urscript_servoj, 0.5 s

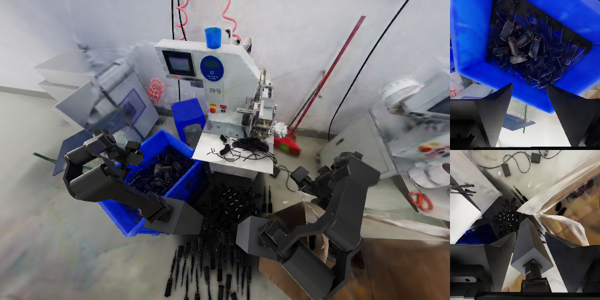R joints -35 75 62 -75 1 8, 173 -353 124, 3 -4 -100, -68 -73 1, 51. L joints 53 92 56 -42 0 140, 188 482 40, 13 16 -98, -99 -4 -14, 57. Camera -23 -58 664, 53 11 -84, 20 -98 0
servoj([-0.6088, 1.3044, 1.0824, -1.3037, 0.0174, 0.1400]) # right
rq_move(105) # right
servoj([0.9318, 1.6053, 0.9842, -0.7382, 0.0076, 2.4505]) # left
rq_move(86) # left

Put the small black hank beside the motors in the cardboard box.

servoj([0.0299, 1.4805, 1.2009, -1.2335, 0.0210, 0.3347]) # right
rq_move(84) # left
